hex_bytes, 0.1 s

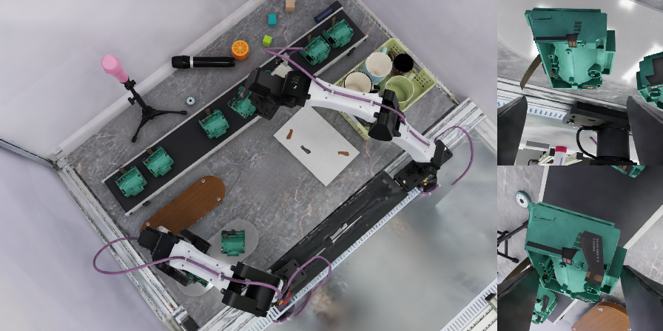R -1 1263 440, -36 87 34, 75 49 -45, 70. L -150 1317 -44, 6 99 -16, 53 10 84, 82. Camera 1402, 0 98 19, 100 0 0

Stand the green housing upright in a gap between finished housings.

8097FB86B7AB7B189678280080080080080080003E
